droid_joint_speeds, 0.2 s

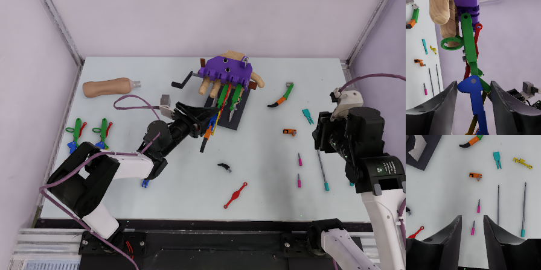R joints 6 47 61 -48 1 1, 242 -283 268, 83 7 -55, 9 -100 0, 27. L joints -34 94 34 65 8 -86, 338 8 219, 74 -67 9, -12 0 99, 43. Camera -174 18 958, 51 2 -86, 2 -100 -1

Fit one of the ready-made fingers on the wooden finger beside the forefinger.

[0.00, 0.00, 0.00, 0.00, 0.00, 0.00, 0.67, 0.01, 0.03, 0.00, 0.03, 0.01, -0.02, 1.00]
